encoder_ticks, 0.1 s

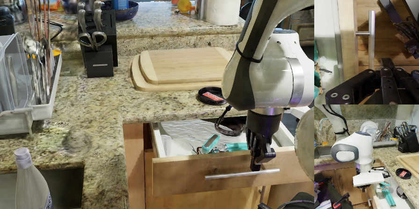R joints -29 4 -6 -165 4 168 -95, 273 -201 -43, -2 2 -100, -81 59 2, 0. Camera -43 433 502, 64 -60 -49, -68 -73 0
1720,2089,1974,168,2094,3957,972,0

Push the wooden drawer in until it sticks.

1717,2130,1982,199,2108,3982,957,0
